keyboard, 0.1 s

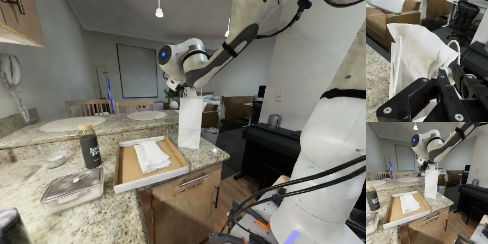R 66 4 784, 39 30 87, 92 -18 -35, 17. Camera 418, 1 29 96, 100 -2 0

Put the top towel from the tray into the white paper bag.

> f6 x17
